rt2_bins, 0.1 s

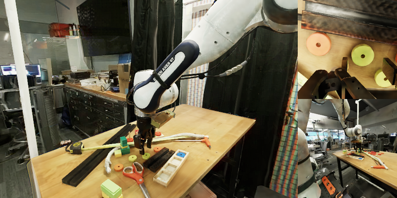R 583 77 39, 0 1 -100, -24 97 1, 50. Camera 133 473 423, 70 -66 -25, -69 -72 -3

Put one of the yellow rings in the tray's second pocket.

0 128 128 125 128 128 128 99
